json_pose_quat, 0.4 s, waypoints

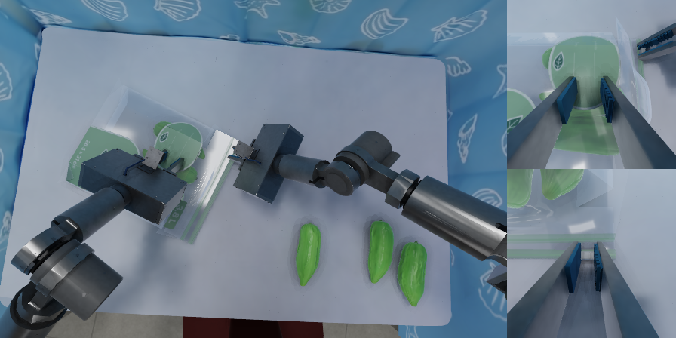R 511 23 17, 28 50 -82, 87 -49 0, 15. L 496 161 69, 45 -25 -86, -48 -87 0, 29. Camera 402 12 637, 12 -4 -99, -5 -100 4
{"right": {"position": [0.511, 0.023, 0.017], "rotation": [0.152, -0.821, -0.483, -0.262], "gripper": 0.015}, "left": {"position": [0.496, 0.161, 0.069], "rotation": [0.065, 0.934, -0.241, 0.256], "gripper": 0.029}}

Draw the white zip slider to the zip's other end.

{"right": {"position": [0.531, 0.012, 0.017], "rotation": [0.152, -0.821, -0.483, -0.264], "gripper": 0.000}, "left": {"position": [0.494, 0.162, 0.067], "rotation": [0.065, 0.935, -0.245, 0.249], "gripper": 0.030}}
